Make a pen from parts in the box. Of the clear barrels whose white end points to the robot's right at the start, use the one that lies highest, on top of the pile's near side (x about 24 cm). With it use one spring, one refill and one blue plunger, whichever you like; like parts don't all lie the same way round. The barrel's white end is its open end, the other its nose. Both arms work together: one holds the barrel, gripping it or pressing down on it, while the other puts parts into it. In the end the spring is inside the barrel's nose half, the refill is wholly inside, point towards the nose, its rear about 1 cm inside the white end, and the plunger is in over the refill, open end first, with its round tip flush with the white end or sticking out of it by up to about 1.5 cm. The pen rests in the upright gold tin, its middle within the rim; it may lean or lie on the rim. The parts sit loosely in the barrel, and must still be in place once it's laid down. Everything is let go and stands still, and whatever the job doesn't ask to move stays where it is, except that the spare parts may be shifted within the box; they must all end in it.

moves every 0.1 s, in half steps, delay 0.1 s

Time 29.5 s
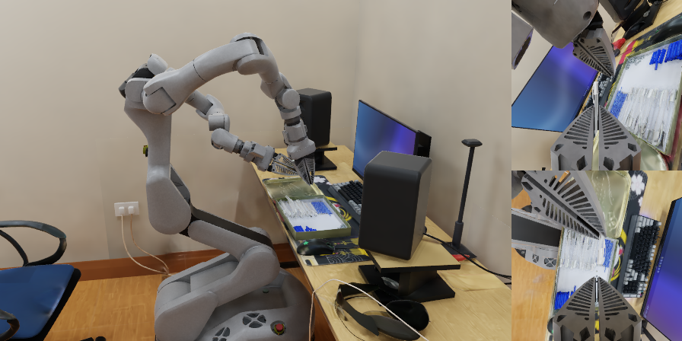C520 R550671688526597502590476535003e494552618 L545671711592539491462578451008e451617797

R497486518501492496500 L482526499504490495493
R500482521501490496500 L488518499504490493493
R499484520499492496500 L495508503502490492493
R498486516499494498500 L494510500502492494493
R498488514 L497506503505490491493e471552463
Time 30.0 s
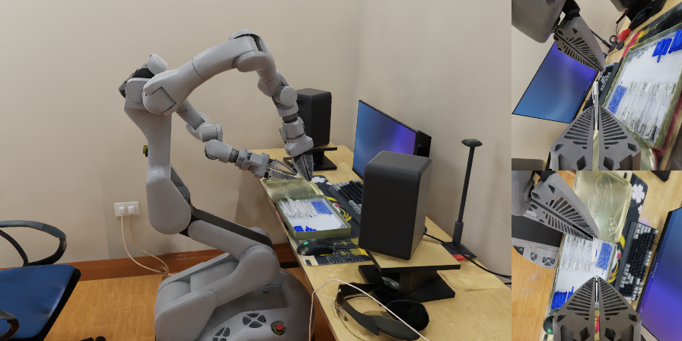C520 R549669691527596503588474541003e494550619 L542675713594534501471582450008e442636789

R501488513501496498500 L499502504505488489493e469556454
R500488515 L492514500504488493493
R501488513 L494510500502488492493
R499490512 L498502501502492492493
R499492510 L498504499502492492493
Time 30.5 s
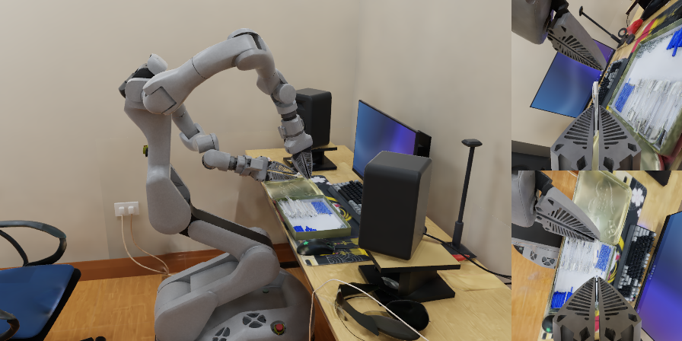C520 R548667693528596503587474542003e493549620 L542674715596524511484586452008e436646780

R499492510 L501500502503490490493
R500490508 L498504499502492492493
R502490509 L498502501502492494493
R502492507 L499502502502492494493e475524468
R502492507 L500502500502492492493
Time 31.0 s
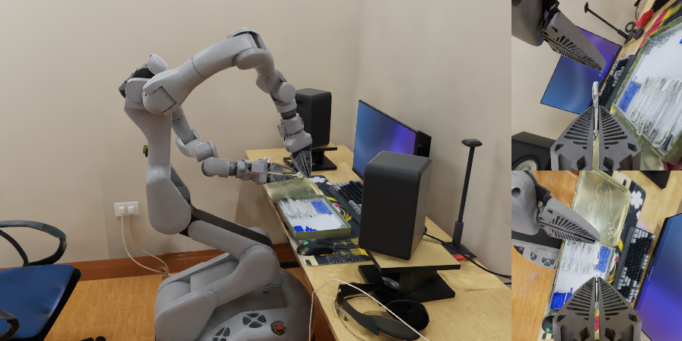C520 R548666694528596503587474543003e493548621 L543672716597516519494588453008e433651774

R500492506 L495510496
R502492507 L498502499501496496493
R502492507 L499498502502494492493e476518473
R502492507 L500498500502492492493e470522467
R500492506 L495510496501494496493
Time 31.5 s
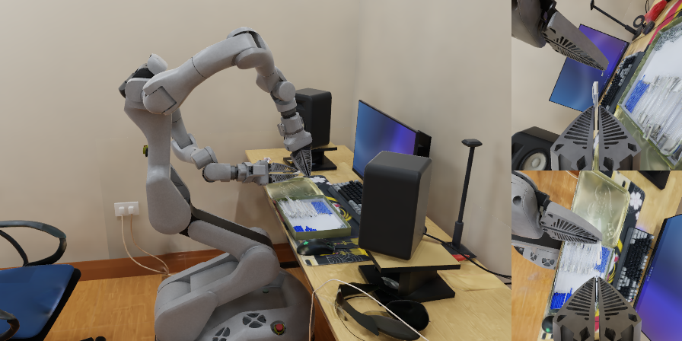C520 R548665695528596503587474543003e493548621 L543671718596510525502589455008e429655768

R500492506 L499504498502494494493
R502492509 L499500502502492492493
R502492509 L499498502502492492493e472518465
R500494506 L500500500502496494493e469516471
R501494502 L496512493
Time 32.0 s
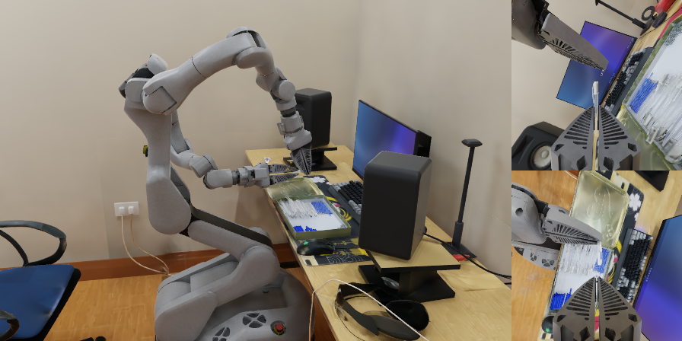C520 R548665696528596503587474543003e493548622 L543671719595503531511590458008e425658761

R501494502 L497508497
R501496502 L498500499
R501496502
R501496502
hold
hold
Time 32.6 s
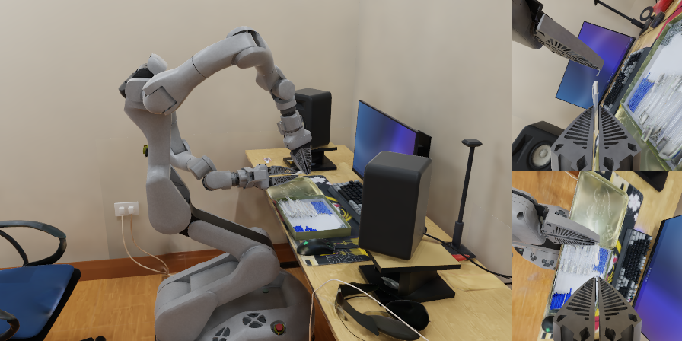C520 R548664696528596503587473542003e493548622 L543672718595504531510590458008e422659760

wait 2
R499500504
R498502506
R496502507
R496504505
R496504505
R496506505
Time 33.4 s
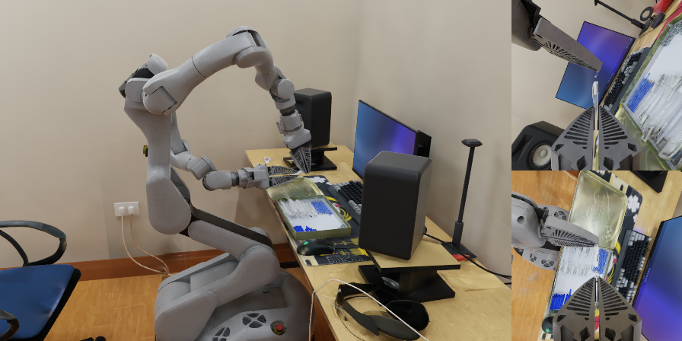C520 R547664697528596503586473542003e493547623 L543672718595504531510590457008e422659760

R498506506
R498504506
R498504506
R499504504
R499504504
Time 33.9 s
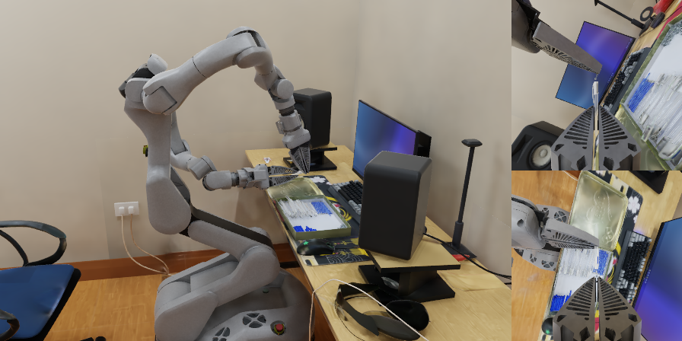C520 R547664699528596503586473542003e493548624 L543672718595504531510590457008e422659760

R498504506
R498506506
R499506502
R499506502
R499504502
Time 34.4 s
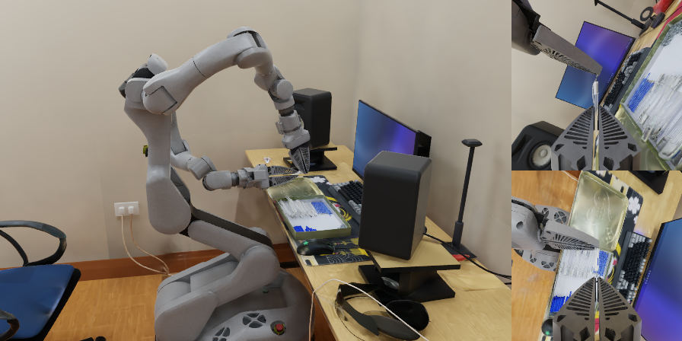C520 R547665699528596503586473542003e494548625 L543672718595504531510590457008e422659760

R499504502
R501504502
R501504502
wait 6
R500498500491502495500
R499496502482504489500
R499496504477506487500
R499498504477506487500
